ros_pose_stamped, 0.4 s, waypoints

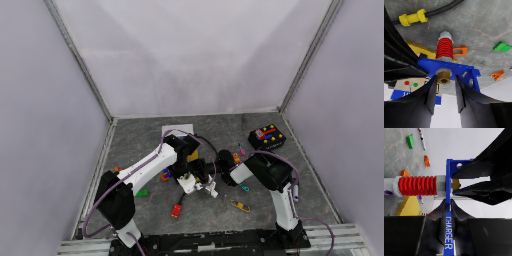R 294 85 126, -21 98 0, -3 -1 100, 6. L 275 126 147, 4 1 -100, -50 87 -1, 34. Camera -123 67 893, 65 -2 -76, -5 -100 -2
right_pose: {position: {x: 0.2936, y: 0.0852, z: 0.1259}, orientation: {x: 0.084, y: -0.701, z: -0.705, w: 0.064}}
right_gripper: {position: 0.0060}
left_pose: {position: {x: 0.2749, y: 0.1257, z: 0.1465}, orientation: {x: -0.257, y: 0.966, z: -0.002, w: 0.022}}
left_gripper: {position: 0.0340}

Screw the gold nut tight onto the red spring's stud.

right_pose: {position: {x: 0.2925, y: 0.0860, z: 0.1259}, orientation: {x: 0.084, y: -0.700, z: -0.706, w: 0.067}}
right_gripper: {position: 0.0000}
left_pose: {position: {x: 0.2789, y: 0.1234, z: 0.1482}, orientation: {x: -0.332, y: 0.943, z: -0.007, w: 0.027}}
left_gripper: {position: 0.0359}
